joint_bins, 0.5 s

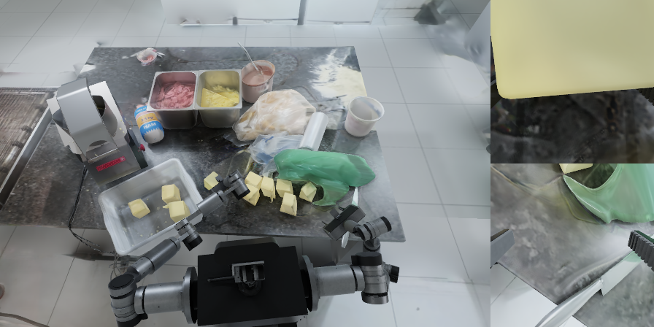R joints 115 -60 -73 -139 44 130 -18, 317 -399 117, 56 1 -83, 48 -82 31, 92. L joints -138 -118 147 -44 0 94 -92, 562 108 27, 36 26 -89, 58 -81 0, 91. Camera -150 2 1313, 55 -2 -83, -9 -100 -3

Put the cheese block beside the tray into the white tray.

128 128 128 128 128 128 128 255 93 126 131 183 87 99 125 255
